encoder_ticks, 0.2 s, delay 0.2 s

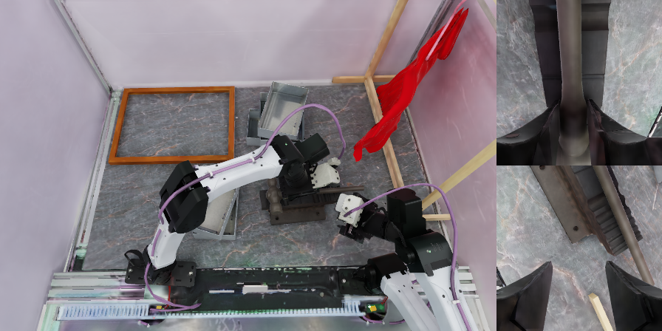R joints 17 25 36 -54 -29 -48, 141 -198 170, 46 66 -60, 89 -34 32, 55. L joints -58 117 103 -60 7 23, 219 -64 127, 4 -30 -95, -99 -14 0, 26. Camera -165 30 998, 48 4 -88, 5 -100 -2
2239,2333,2456,1436,1713,1502,55,1385,3376,3219,1364,2127,2310,26

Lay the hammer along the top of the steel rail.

2239,2333,2456,1436,1713,1502,55,1384,3380,3226,1358,2124,2310,55
